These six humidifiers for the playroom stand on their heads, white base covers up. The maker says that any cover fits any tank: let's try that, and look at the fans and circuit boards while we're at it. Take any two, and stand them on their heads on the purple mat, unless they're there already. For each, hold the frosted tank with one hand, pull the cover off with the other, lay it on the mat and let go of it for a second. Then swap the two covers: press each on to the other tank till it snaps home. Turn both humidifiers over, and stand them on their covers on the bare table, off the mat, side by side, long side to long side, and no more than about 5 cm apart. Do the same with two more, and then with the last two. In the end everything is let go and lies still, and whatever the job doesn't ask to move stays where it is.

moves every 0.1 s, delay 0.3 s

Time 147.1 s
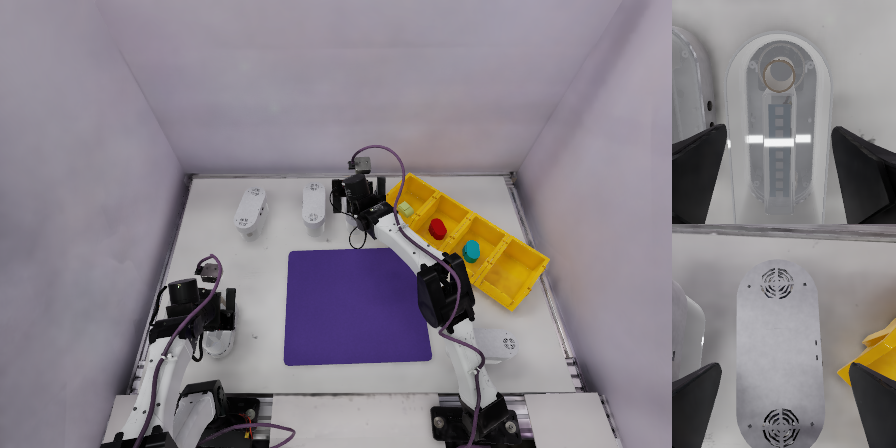C556 R513718420495553585600499506094 L422730333501582558600501497078

R500498500 L501439505499500500500
L502440507
L505465516495501499513
L507488525494502498513
L507506531493502498509
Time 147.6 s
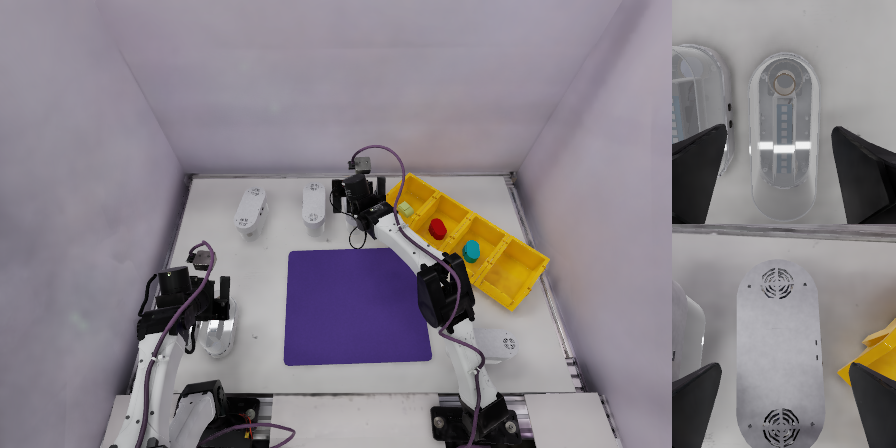C556 R513718420495553585600499506094 L421714336500579562600502497078

L507508537496501498500
L507498547502500499500
L506491553506500499500
L506492555507500499500
L505495555506500499500
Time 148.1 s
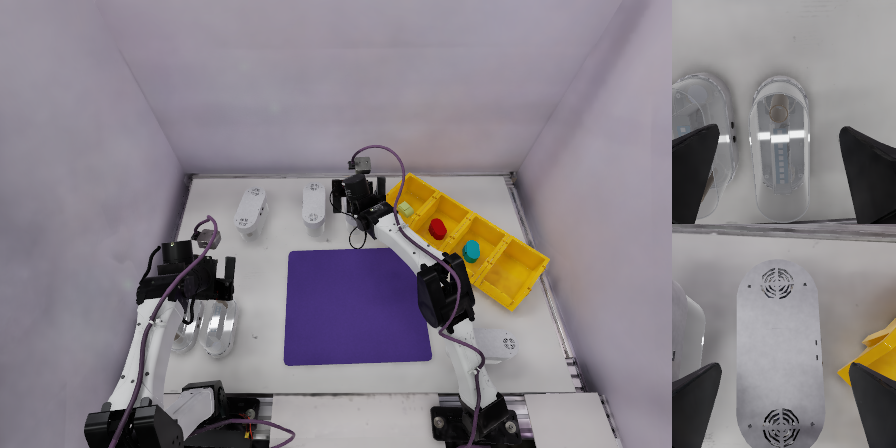C556 R513718420495553585600499506094 L424711347505583556600500492090

L506496553505500499500
L507495554505501499500
R500498501 L507495555505501499500
R500498501 L507495554505501499500
R500498501 L508497553505501499500
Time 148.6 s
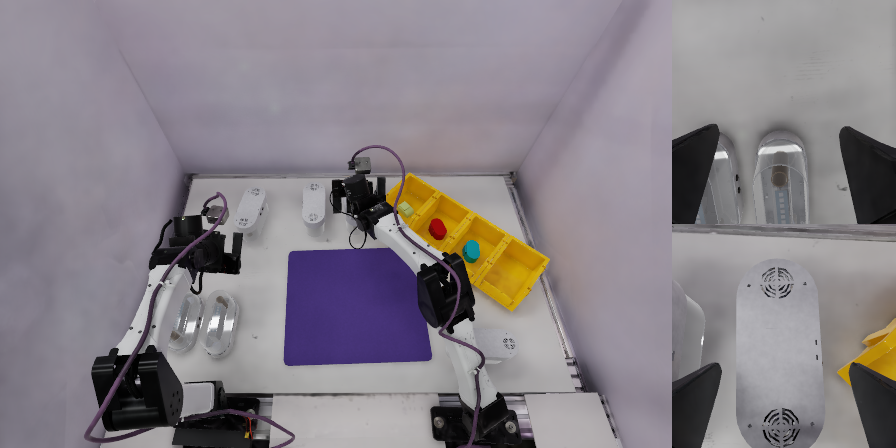C556 R514718420495553585600499506094 L425711366506580559599500489090

R499498500 L509498553505501498500
R499498500 L509498552505501498500
L509498552504501498500
L509498552504502498500
L510499551504502498500
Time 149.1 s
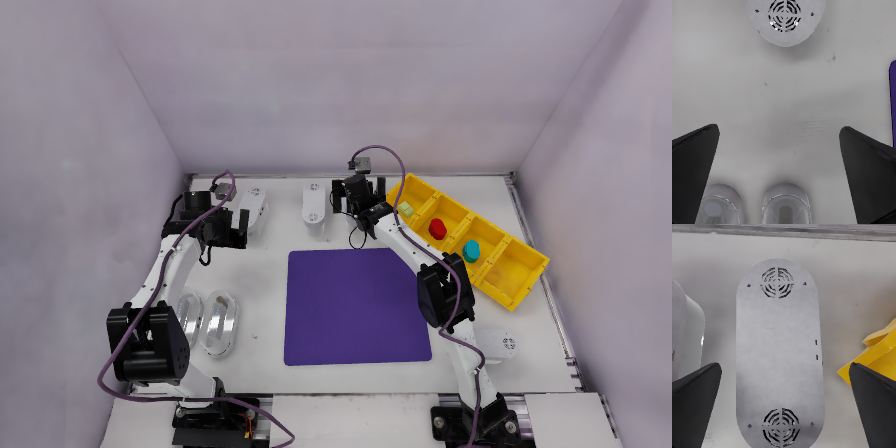C556 R514718420495553585600499506094 L426711383508578562599501487090

L510501550504502498500
R500498501 L509503547503502499500
L509503542502502499500
L508503535
L507508524501501499500
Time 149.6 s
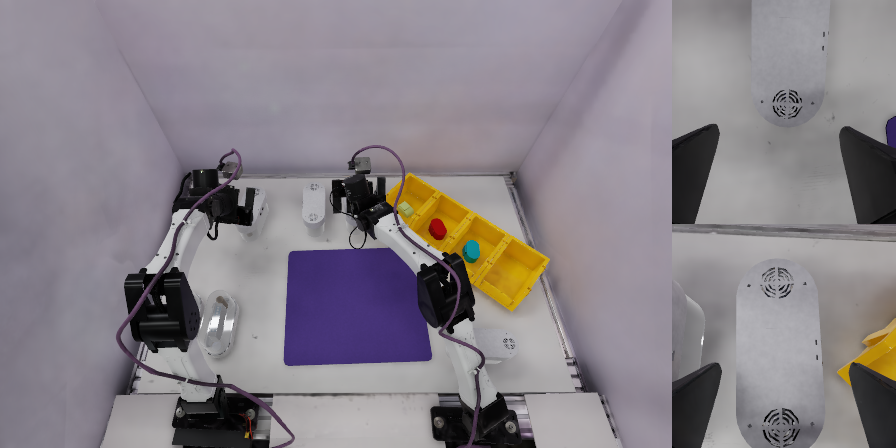C556 R514718420495553585600499506094 L428711401510575565599500484090

L507513516
L506516511
L506515513500501499500
L505512514
L505507514
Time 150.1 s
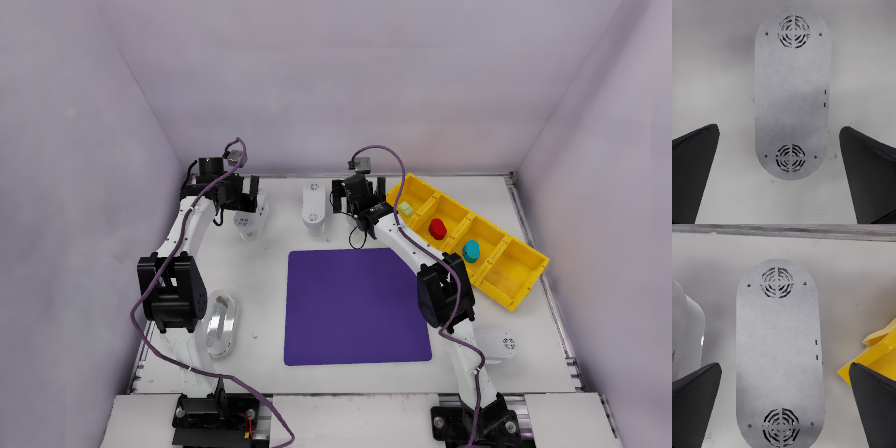C556 R514718420495553585600499506094 L429712412512573567598500483090

L505505515
L505505515503501500500
L505505513
L505505510
L504503508
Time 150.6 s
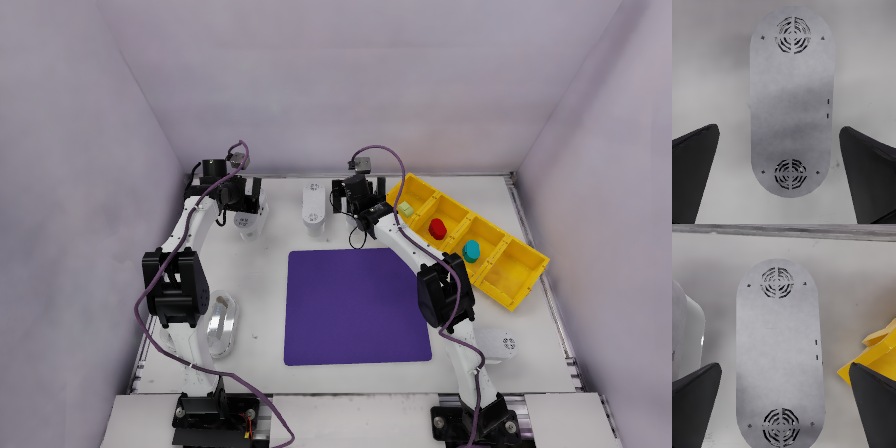C556 R514718420495553585600499506094 L430716414512574567598500482090

L504503507
L504504507
L504504506
L504503506
L503501504
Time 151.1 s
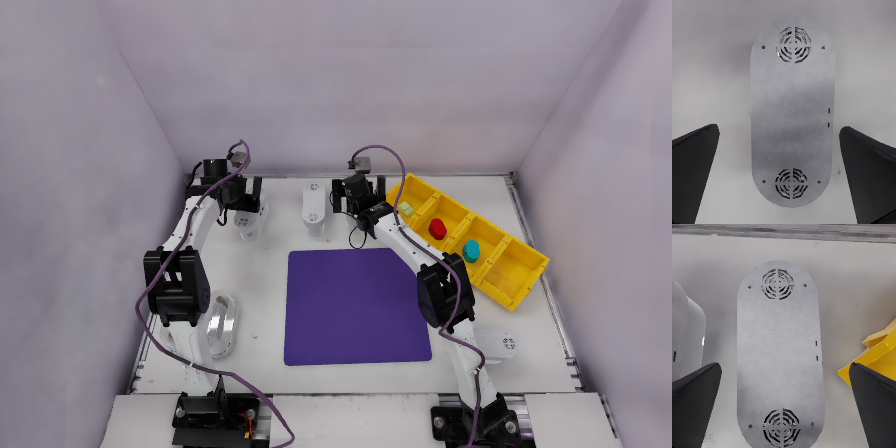C556 R513718420495553585600499506094 L430717416513572568598500482090

L501498503
L499497501
L499498500
hold
hold
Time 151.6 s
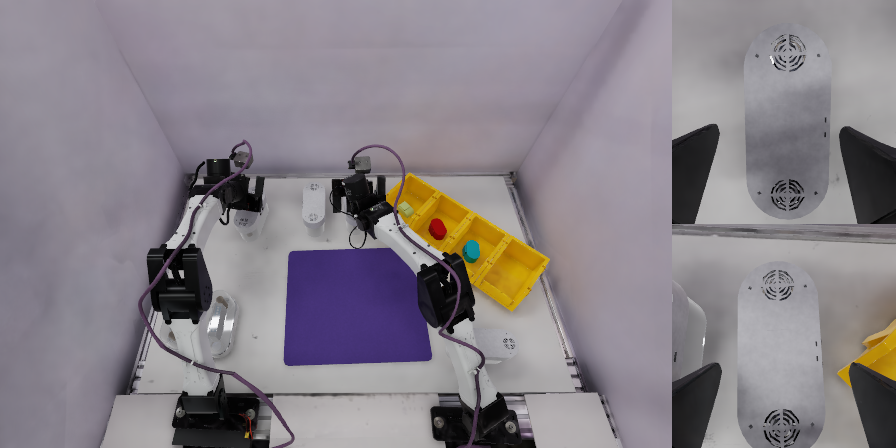C556 R513718420495552585600499506094 L431718417513572568598500481090

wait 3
R498503499500498500500 L503504499
R496505498500496500500 L507509498
R496512502500497500500 L507515499
R497517505 L506521499
R498520507 L502526497
R498523508 L499527497496499500500
R498527508 L499528496496498500500
R499528508 L499528495496498500500
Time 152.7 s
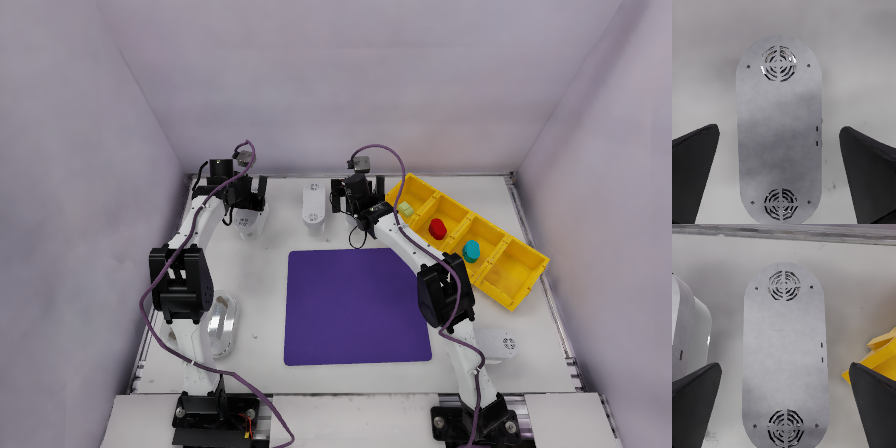C556 R512717420493552585600500509094 L433718419514570570598501479090

R499522507 L499525494496498500500
R500519508 L499523495496498500500
R500517509 L499523495496498500500
R500517510 L499524495496498500500
R501519509 L499525494496498500500
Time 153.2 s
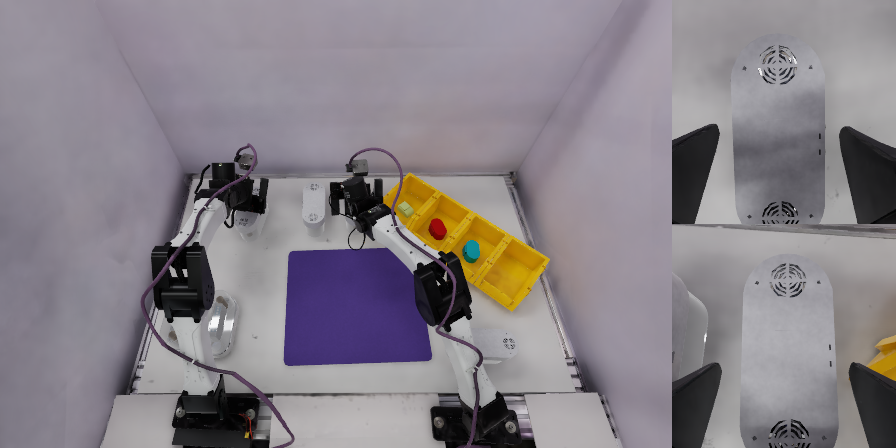C556 R512722421493553584600499509094 L433721419514570570598501479090

R502518507500500499488 L499523493496498500493
R503517506500500499488 L499522493495498500493
R503514506501500499491 L499520493495498500494
R503514506 L499519493495498500500
R503514505 L499517493496498500500
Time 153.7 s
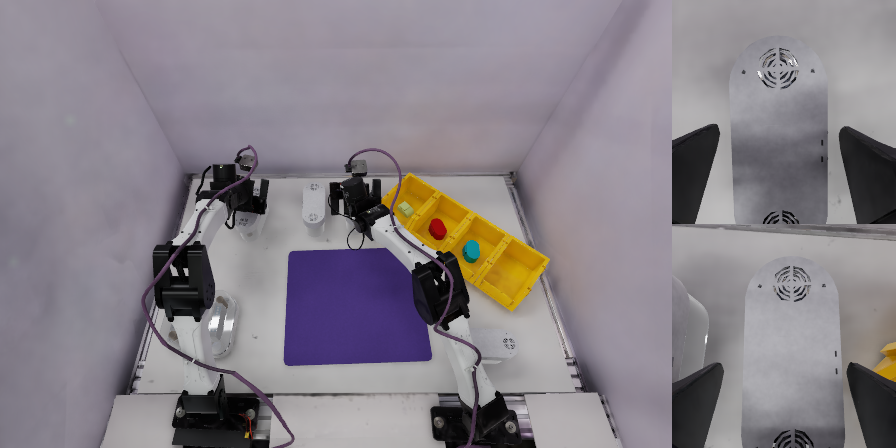C556 R511723422492553585600500510087 L433723420514570570598501479087

R503516504 L499516493496498500500
R503516503499500499460 L499515493496498500460
R503515502498500499460 L499512494497499500460
R502512500498500500460 L499507497498499500460
R499511499498500500460 L500506497498499500460
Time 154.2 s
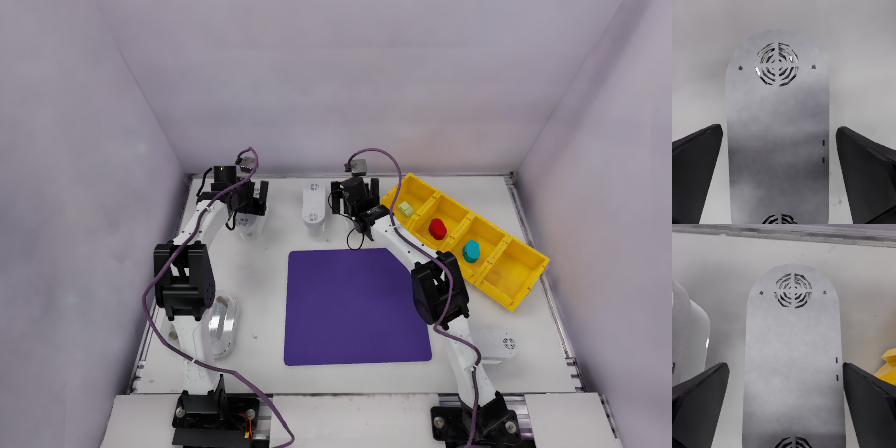C556 R511724424493551586600498509072 L433726419514571569598500480073

R499511499498500500460 L499506497498499500460
R499511499498499500460 L500506497498499500460
R499511499 L500506497
R499511499 L500506497
R499511499 L500506497
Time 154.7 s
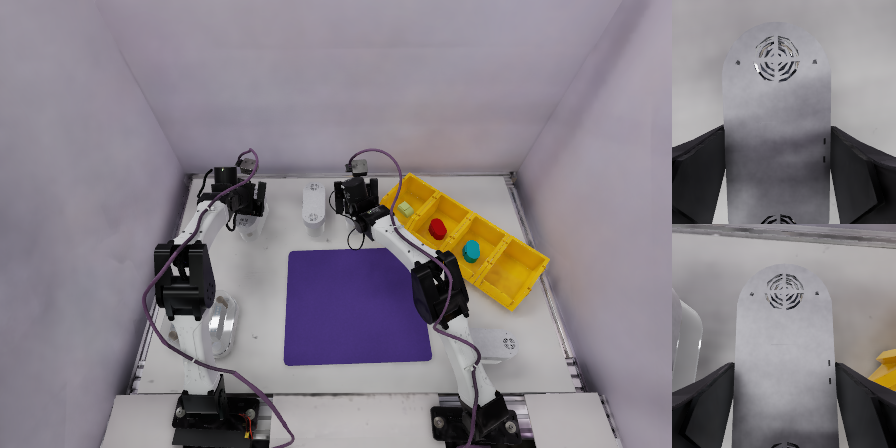C556 R512724424493551586600498509070 L433726419514571569598500480070

R499511499 L500506497
R500511499 L500506497
R500510499 L500506497
R500510499 L500506497
R500510499 L500506497
R500510499 L500506497
R500510499 L500506497
R500511499 L500492497
R500510499 L500479497
R500511499 L511468483498507500490
R500511499 L521457471499514500490
R500510499 L530458462500519500490
R500511499 L538458453501523499490
R500511499 L542458454504524498490
R500510499 L539458460507524498490
R500511499 L536458465509523498490
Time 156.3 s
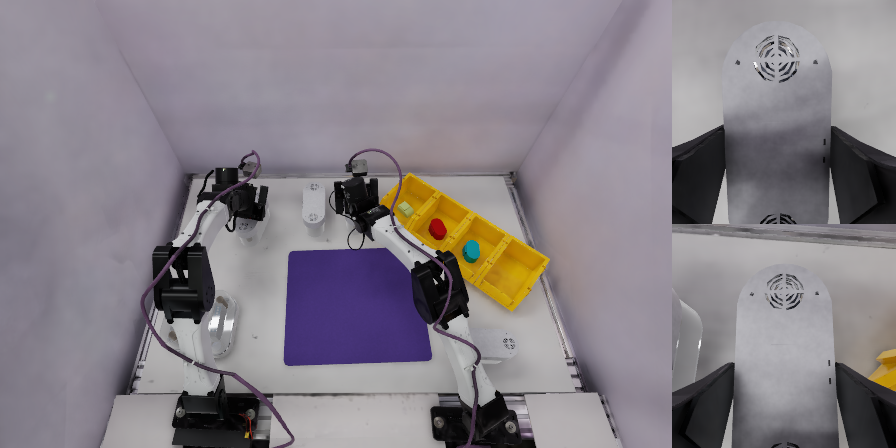C556 R512724424493551586600498509070 L436726412517576562597500474070

R500510499 L534459467510523497490
R500510499 L535460467510523497490
R500511499 L536461466510523497490
R500510499 L537462465509523496490
R500511499 L527464476509518496490
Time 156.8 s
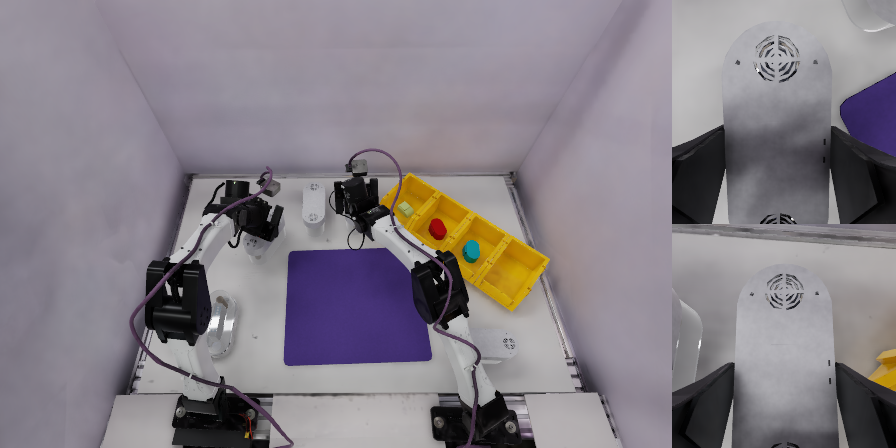C556 R512724424493551586600498509070 L450723393533578553587497451070

R500511499 L527466475508518496490
R500510499 L527467473508518496490
R500510499 L532469465507520496490
R500510499 L528469472507517496490
R500510499 L528468472507518495490
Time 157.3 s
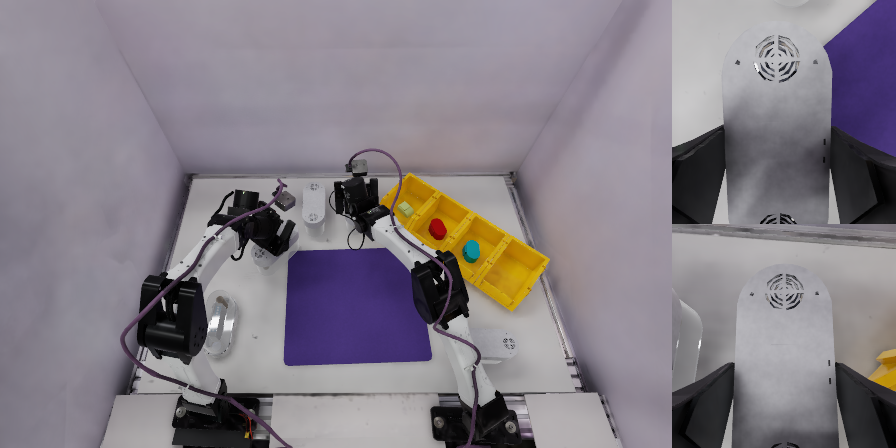C556 R512724424493551586600498509070 L459720383542577548577497437070

R500510499 L528469471507519495490
R500511499 L530472464506520496490
R500510499 L527473471506517495490
R500511499 L528472469506518495490
R500511499 L527473469506518494490
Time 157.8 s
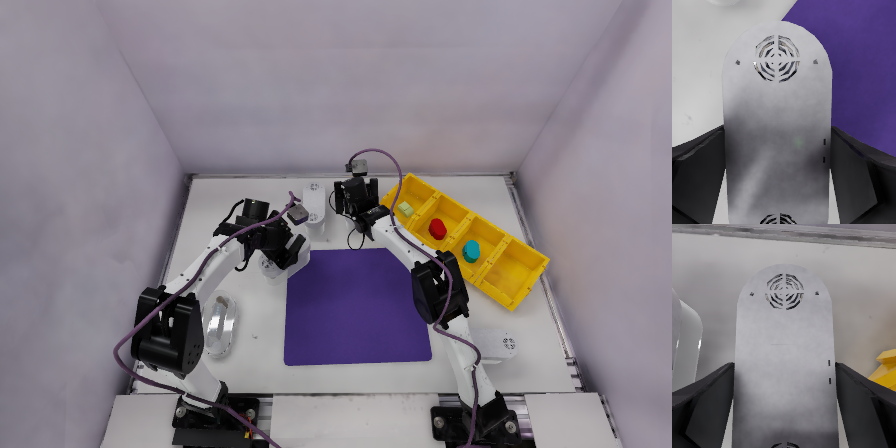C556 R512724424493551586600498509070 L468719372549577540566498425070

R500510499 L531473463505520495490
R500511499 L535473457505522494490
R500510499 L537473456504523494490
R500511499 L534474456504523494490
R500510499 L524476469504517494490
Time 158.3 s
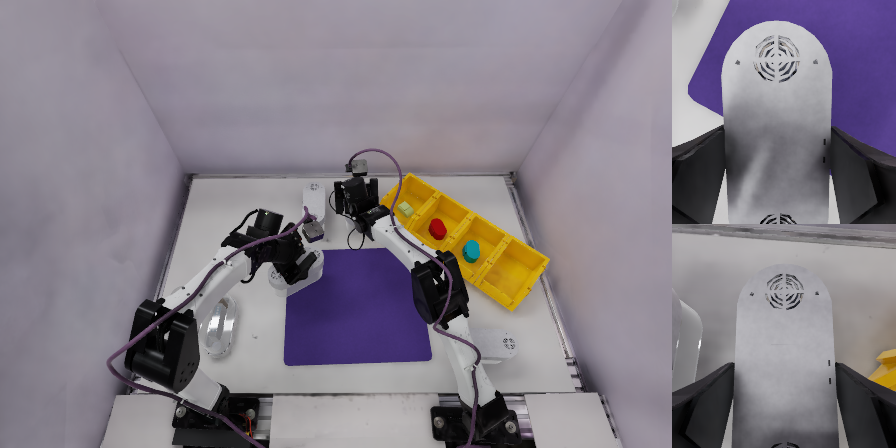C556 R512724424493551586600498509070 L477717360555577531551498414070

R500511499 L523477469504517494490
R500510499 L524477466503517494490
R500511499 L530476460503520494490
R500510499 L534476455503522494490
R500510499 L533476454502522493490
